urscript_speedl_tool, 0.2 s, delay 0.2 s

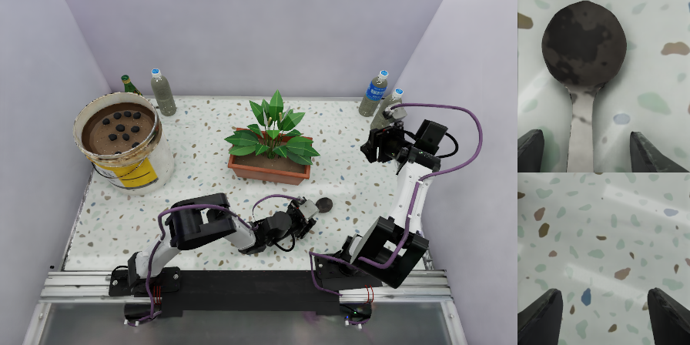R 354 738 538, -35 48 81, 92 1 39, 45. L 190 933 386, 79 24 56, 57 1 -82, 45. Camera 951, 2 86 51, 100 -2 0

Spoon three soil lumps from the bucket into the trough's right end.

speedl(in_tool([0.000, 0.000, 0.000, 0.00, 0.00, 0.00]), a=5) # right
rq_move(121) # right
speedl(in_tool([0.000, 0.002, -0.001, 0.02, -0.01, 0.00]), a=5) # left
rq_move(253) # left
